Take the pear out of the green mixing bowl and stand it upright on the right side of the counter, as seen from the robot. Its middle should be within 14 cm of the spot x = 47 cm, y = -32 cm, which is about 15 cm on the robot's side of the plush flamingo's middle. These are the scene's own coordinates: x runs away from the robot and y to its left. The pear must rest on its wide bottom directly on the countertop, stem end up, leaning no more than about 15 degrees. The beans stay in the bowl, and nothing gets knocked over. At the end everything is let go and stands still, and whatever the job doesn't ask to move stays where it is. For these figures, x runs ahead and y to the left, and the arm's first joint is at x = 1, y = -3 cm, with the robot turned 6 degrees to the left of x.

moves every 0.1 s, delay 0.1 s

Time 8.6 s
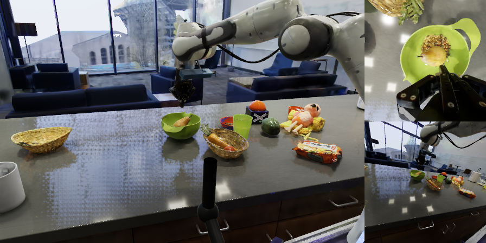C521 R500581509493599507413497451000e586504416

R499504501500493498540
R499506501500485497540
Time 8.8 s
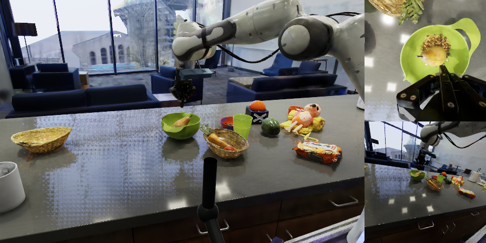C521 R500581509493599507413497451001e586504416

R498508502500479497540
R497509503501476497540
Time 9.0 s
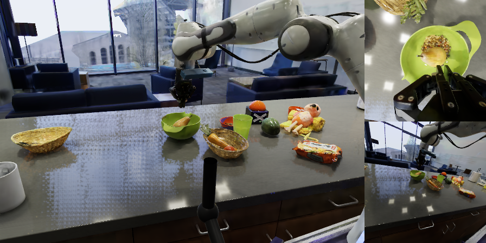C521 R500581509493600507417498444016e586505416

R497510504501475497540
R499510506501474496540
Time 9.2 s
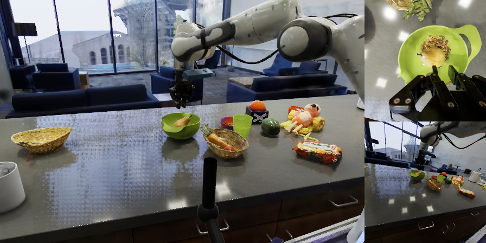C521 R500582508493600506422499437028e585505416

R500510507502474496540
R500510508502474496540
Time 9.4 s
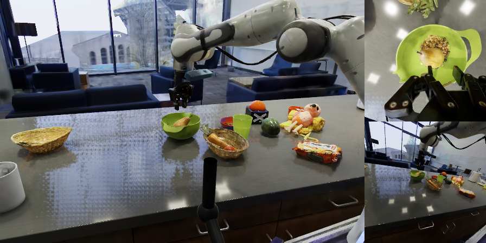C521 R499583508493600505433499425050e585506417

R500510508502474496534
R500509508502474496526
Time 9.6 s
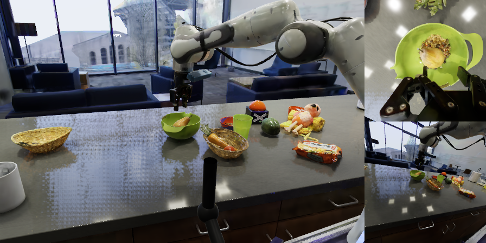C521 R499584508494600504444500417067e585507418

R500509508503474496517
R500509508503473496509
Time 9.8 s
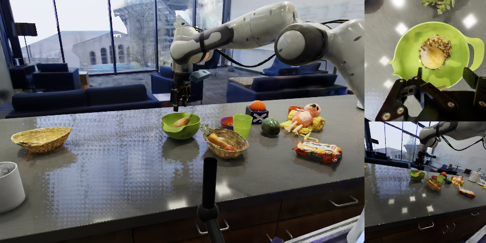C521 R498585508494600504452501412079e585508419

R499509507503473496500
R499509507502474496500
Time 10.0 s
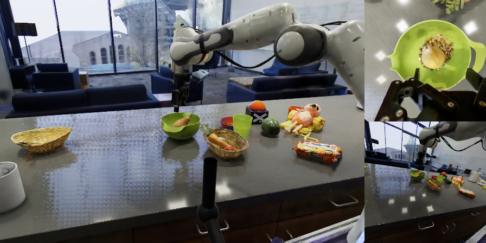C521 R498586509495600504468502405088e584509419

R499509507502474496500
R500509508502474496500
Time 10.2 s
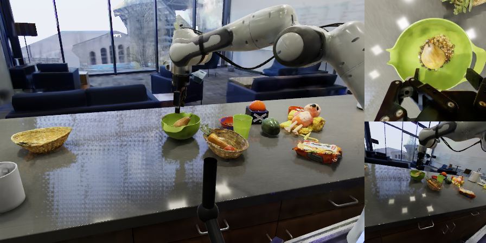C521 R498587509496600504481503402088e584510420

R500509509503474496500
R499509509503474496500
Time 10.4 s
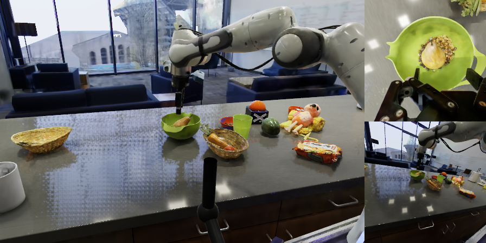C521 R498588509496600504494503400088e584511421

R499507507502481497500
R500505506502489497500
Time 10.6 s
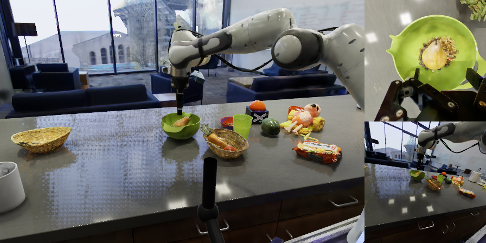C521 R497589509497600504506504400088e584512421

R501503506502494498500
R501502506502497498500
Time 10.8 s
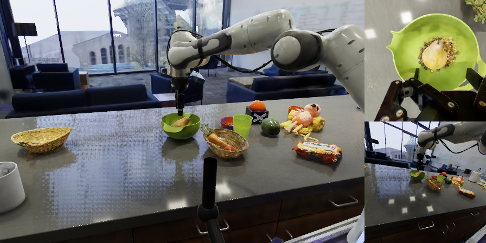C521 R497590509497600504511504401088e584513422

R501502506
R501502506
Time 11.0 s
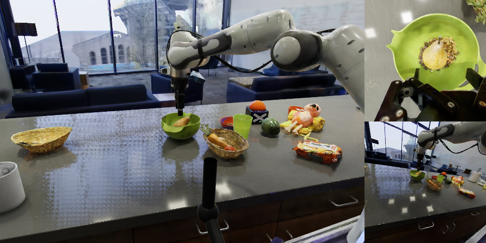C521 R497590509498600504513504401088e583513422

R501502505
R500502503
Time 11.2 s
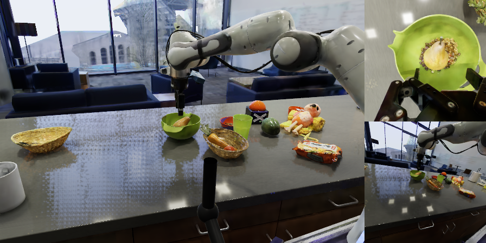C521 R497590510499600505513505401088e583514422

R500501502
hold
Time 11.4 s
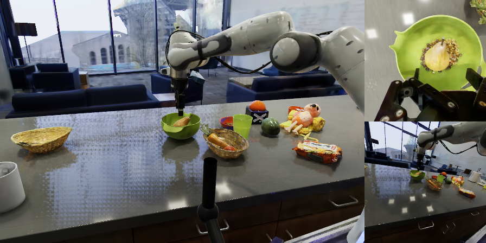C521 R498591511499600505514506401088e583514422

hold
hold
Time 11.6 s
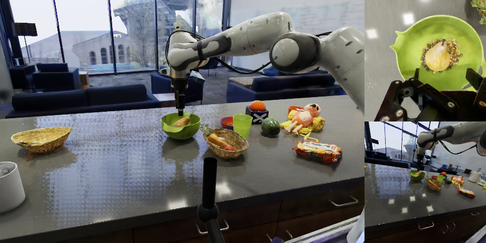C521 R497591511499600506514506401088e583515422

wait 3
R500515500499501500500
R500528500498502499500
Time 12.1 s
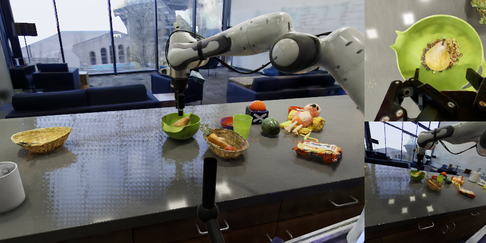C521 R497591511499600505514506401088e583515423

R500538501498503499500
R499533502498503500500
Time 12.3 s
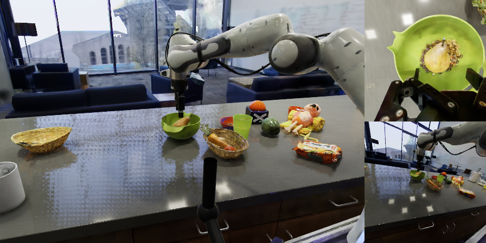C521 R498594510500600504514504401088e583516423

R497529504500503501500
R495523506501503502500
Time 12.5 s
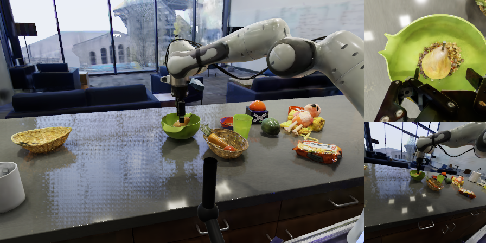C521 R499600510502600502513502401088e582518424

R494519506501503502500
R495517505501503502500
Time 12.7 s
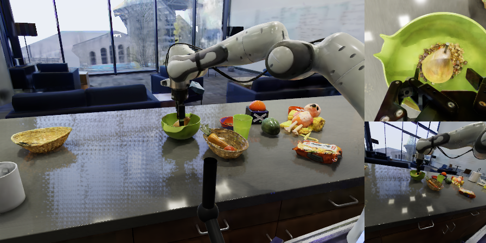C521 R499603510502600502513501401088e582520425

R495515505502503502500
R495513505502503502500
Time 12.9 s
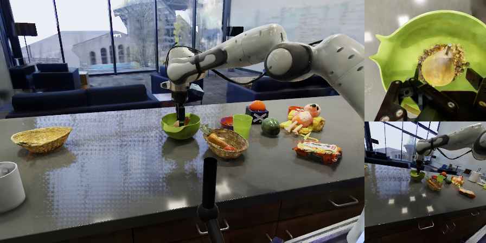C521 R499606510502600501513501401088e581521425

R495511505502503502500
R496511505502502502500
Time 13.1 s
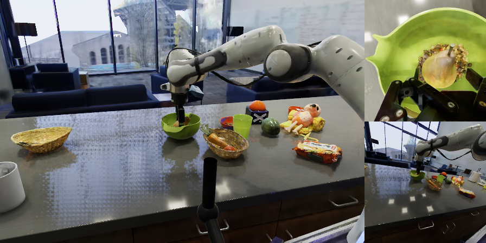C521 R498608510502600501512501401088e581522425

R496511505502502502500
R496510505502502502500
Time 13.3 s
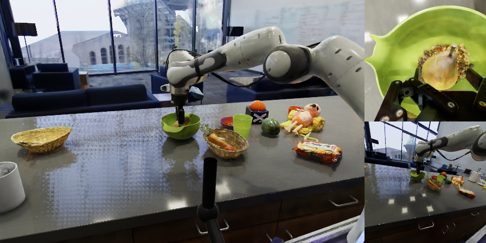C521 R498609510502600501512501401088e581523426

R497507505502502502500
R497504504502502502500
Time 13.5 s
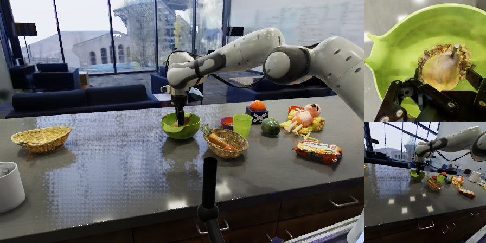C521 R498610511502600501512501401088e581523426

R497502504502502502500
R497501504502502502500
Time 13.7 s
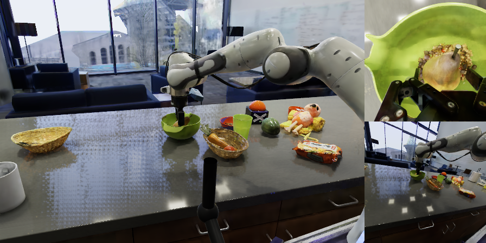C521 R498611511501600501512501401088e581523426

R497502504
R498502502
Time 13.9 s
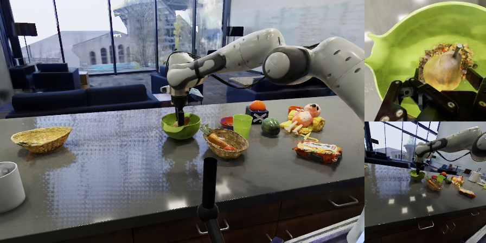C521 R498611511501600502511502401088e581523426

R500502501
R501502499
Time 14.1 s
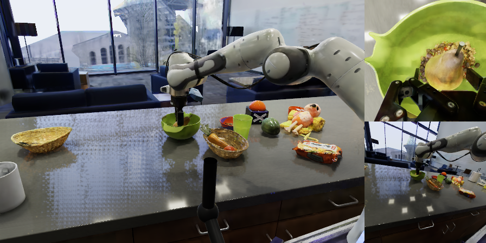C521 R497611512500600503511503401088e581524426

R502501499
R502500499
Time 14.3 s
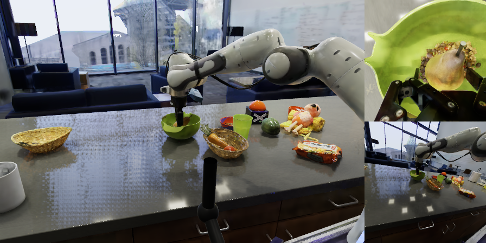C521 R497611512500600503510503401088e581524426

R502499499
R501498498
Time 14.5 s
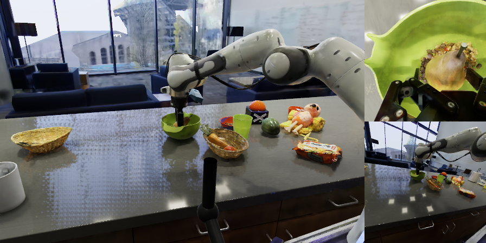C521 R497612512500600503510503401088e581524426

R500498498
R500497498
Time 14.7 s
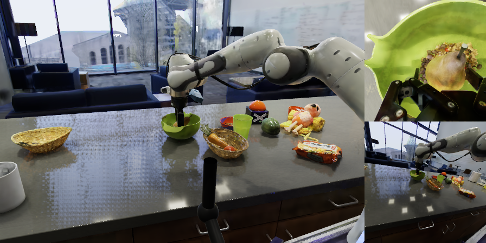C521 R497612512500600503510503401088e581524426

R500497498
R500497498499500500460
R500498498499500499460
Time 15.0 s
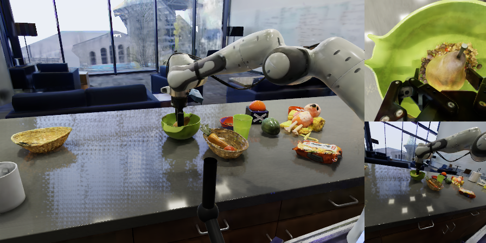C521 R497612512500600503510503401087e581524426

R500499498499500499460
R501500498499500499460
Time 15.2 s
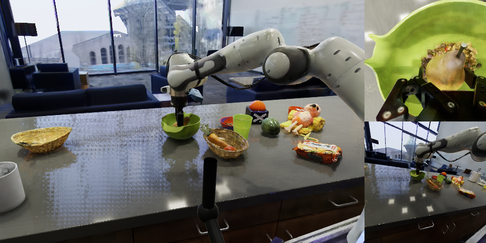C521 R497611512499600503510503401072e581523426

R501500498499500499460
R501501498499500499460
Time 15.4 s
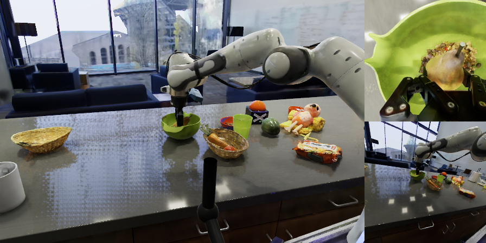C521 R497611512500600503510503401063e581523426

R501500498499500499460
R501500499500500499460
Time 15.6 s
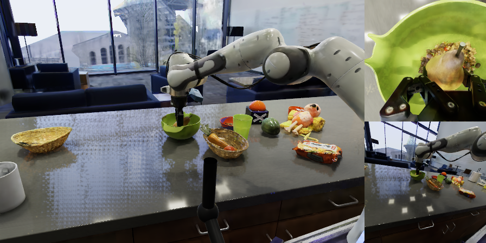C521 R497611512500600503510503401063e581523426

hold
hold
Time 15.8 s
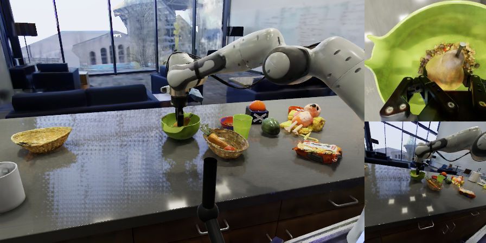C521 R498611511500600503510503401063e581523426

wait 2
R504479499
R509458498
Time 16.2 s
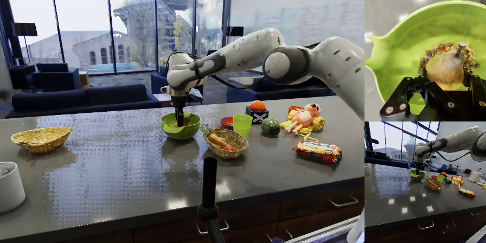C521 R498611511501600503510503401063e581523425

R514438498
R517426497
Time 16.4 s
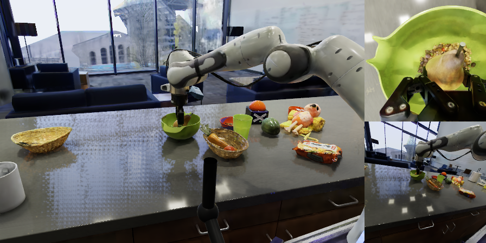C521 R498606511501600503510503401063e581521425

R519423496
R520426494
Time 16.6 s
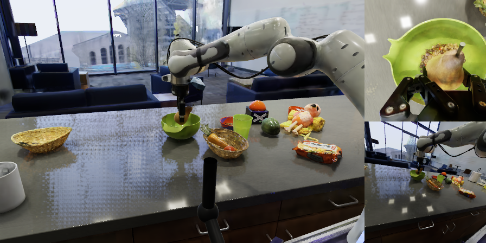C521 R500595511501600504509503400063e583516423

R516451495
R510475497
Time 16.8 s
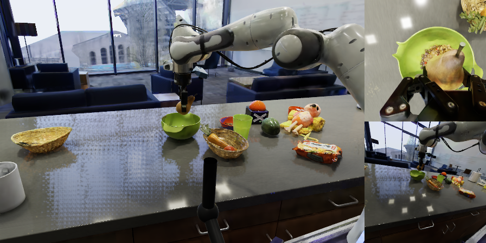C521 R503583510502600504508504400063e585511421

R506495499499498501490
R503505500499498501490
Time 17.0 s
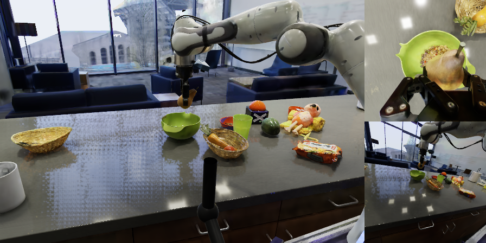C521 R504578510501600504508504400063e586509420

R503506501499498501490
R502504502499498502490
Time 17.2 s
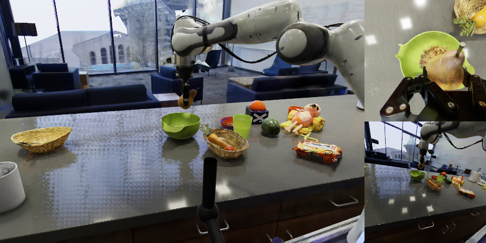C521 R504578509502600503508503400063e586509420

R501502503499498502490
R499500502
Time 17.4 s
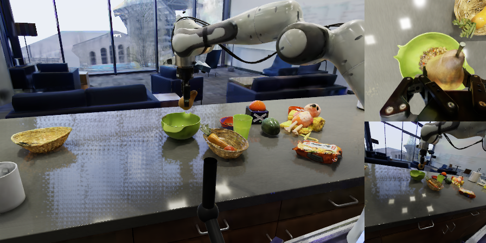C521 R505579509502600502509502400063e587509421

R497499501
R496499500
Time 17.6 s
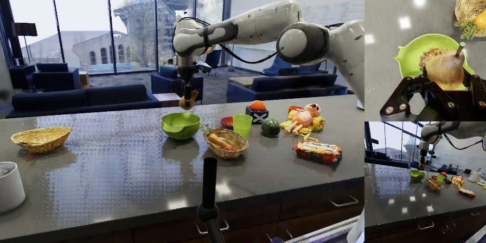C521 R506579510502600502510502400063e587509421

R496499499
hold
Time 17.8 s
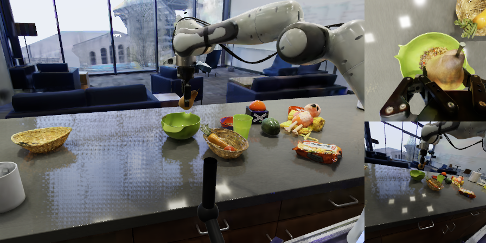C521 R505579510501600502510502401063e587509421

hold
hold
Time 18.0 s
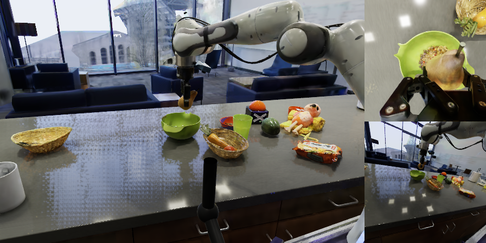C521 R504579510500600502510502401063e587509421

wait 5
R505500503501500499490e502497499
R520501512503501497490e506493499
R542501525506503494490e512488499
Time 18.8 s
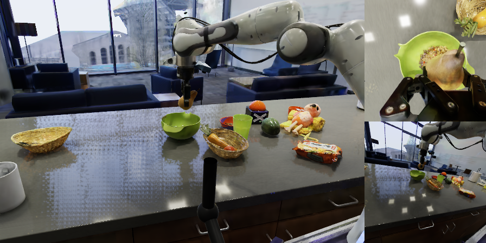C521 R505579510500600502510502401063e587509421

R571501540509505489490e520481498
R600500550512506485490e527475496
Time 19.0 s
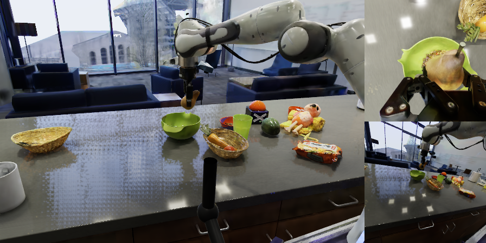C521 R510580514502600504508504400063e589507421

R625498554513507481490e533469493
R596497536510505485490e525474492
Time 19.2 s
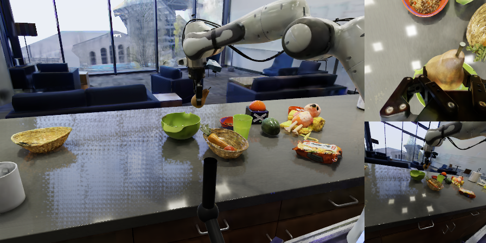C521 R524580522510599510505510401063e593505422

R610495531509505484490e529471488
R629493527510505481490e533467483
